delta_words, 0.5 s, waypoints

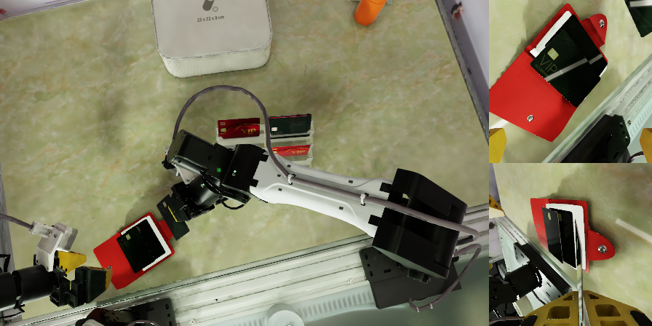R -129 714 21, -59 70 -40, 60 72 36, 1. L -294 716 -83, 62 77 17, 78 -58 -22, 92. Camera 808, 0 99 17, 100 0 0

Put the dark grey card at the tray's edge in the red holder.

R right 1 down 1 away 1 ccw 1 tipleft 1 close 1 L right 22 down 9 away 7 tipaway 4 cw 18 tipleft 16 open 1
